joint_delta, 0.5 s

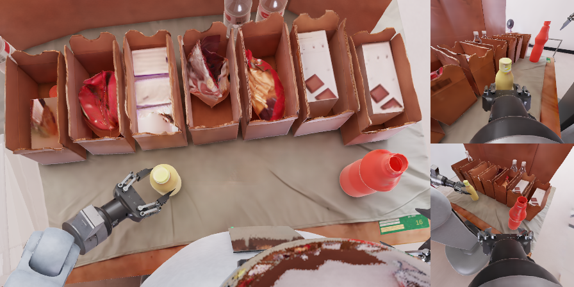R joints -108 -24 -21 129 48 32 30, 118 -306 242, 41 35 -84, 61 -79 -4, 94. L joints 97 -56 -23 -92 -6 -14 33, 242 160 92, 51 -67 -54, -80 -60 0, 62. Camera 111 47 1170, 19 -1 -98, -4 -100 0

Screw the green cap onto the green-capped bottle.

R502500498500498499501501 L498499501501501500500489
